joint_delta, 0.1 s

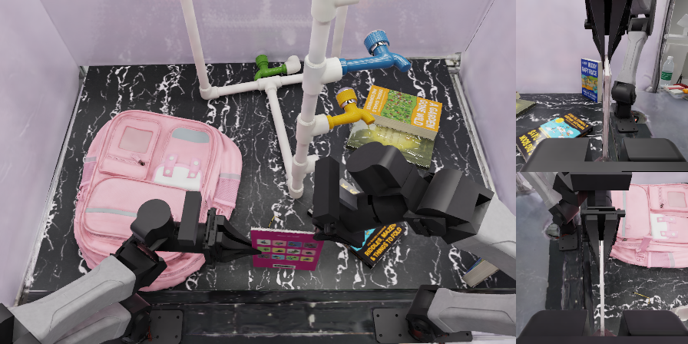R joints 57 62 77 -61 -20 -19, 101 -72 264, 7 73 -68, 99 -10 0, 3. L joints -37 49 14 33 56 0, 111 43 170, -7 -100 -2, -100 7 3, 3. Camera -175 17 953, 51 2 -86, 0 -100 -3

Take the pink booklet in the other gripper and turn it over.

R504512502500506501497 L502500500501500502497
